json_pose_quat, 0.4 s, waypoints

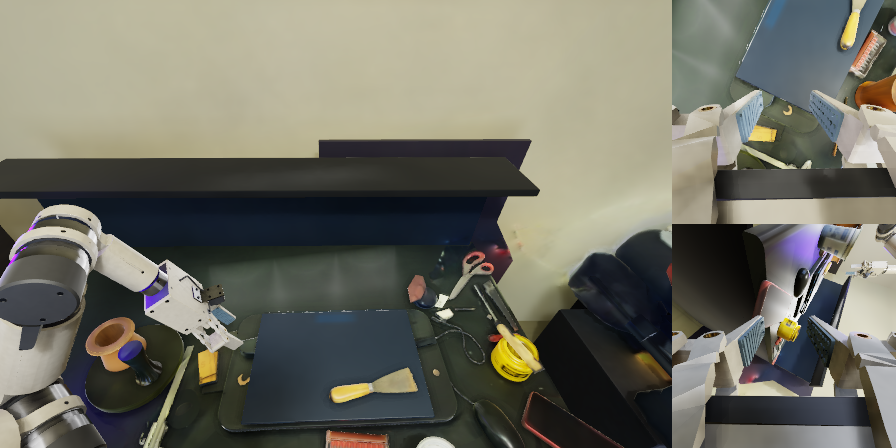R 256 -560 67, 61 73 -31, -10 45 89, 46. L 479 188 182, 16 -35 -92, -89 -45 1, 50. Base. Camera 168 -1 676, 79 -2 -62, -2 -100 0
{"right": {"position": [0.256, -0.560, 0.067], "rotation": [0.298, 0.130, 0.798, 0.508], "gripper": 0.046}, "left": {"position": [0.479, 0.188, 0.182], "rotation": [0.107, 0.835, -0.515, 0.164], "gripper": 0.050}, "base": [0.000, 0.000, 0.000]}

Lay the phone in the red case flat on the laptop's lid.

{"right": {"position": [0.266, -0.559, 0.045], "rotation": [0.345, 0.242, 0.720, 0.551]}, "left": {"rotation": [0.108, 0.837, -0.511, 0.164]}, "base": [0.000, 0.000, 0.001]}
